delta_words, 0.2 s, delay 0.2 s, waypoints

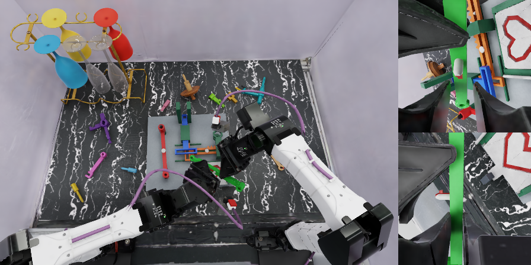R 83 658 128, -64 74 -20, 55 63 55, 14. L 26 672 147, 59 59 55, -20 77 -61, 29. Camera 839, 1 93 37, 100 -1 0

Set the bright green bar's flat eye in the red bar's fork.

R right 1 down 1 away 1 cw 1 close 14 L right 6 down 8 away 8 tipnear 1 ccw 2 tipleft 2 close 1
